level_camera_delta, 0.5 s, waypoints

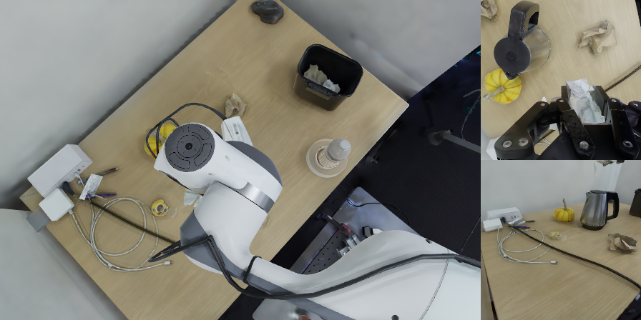R -61 752 109, 3 100 1, 39 0 -92, 40. Camera 1069, 0 98 22, 100 0 0

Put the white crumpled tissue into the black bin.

R641456661505477494460
